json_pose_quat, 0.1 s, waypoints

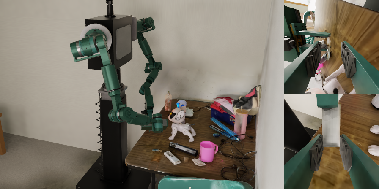R 253 -36 82, -28 71 -65, 93 37 0, 26. L 227 17 102, 31 -75 -58, -22 54 -81, 32. Base. Camera 695 -1680 936, -28 90 -34, 96 30 0
{"right": {"position": [0.253, -0.036, 0.082], "rotation": [0.348, -0.509, -0.751, -0.236], "gripper": 0.026}, "left": {"position": [0.227, 0.017, 0.102], "rotation": [0.088, -0.171, 0.873, -0.449], "gripper": 0.032}, "base": [0.000, 0.000, 0.000]}

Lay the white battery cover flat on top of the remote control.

{"right": {"rotation": [0.346, -0.509, -0.752, -0.235], "gripper": 0.013}, "left": {"position": [0.234, 0.002, 0.095], "rotation": [0.085, -0.177, 0.871, -0.450], "gripper": 0.027}, "base": [0.000, 0.000, 0.001]}
